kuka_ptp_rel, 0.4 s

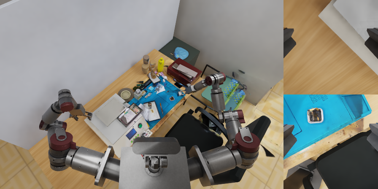R joints 155 -64 -99 -66 40 108 4, 544 -280 121, 28 25 -93, 30 -94 -16, 82. L joints 36 48 -65 -113 -79 130 -70, 314 468 156, -2 0 -100, 3 -100 0, 82. Camera -146 44 1263, 52 1 -86, 0 -100 -1

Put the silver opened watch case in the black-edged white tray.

R: PTP_REL {A1 6.04, A2 -11.13, A3 -3.86, A4 15.99, A5 -12.60, A6 -6.33, A7 -2.29}
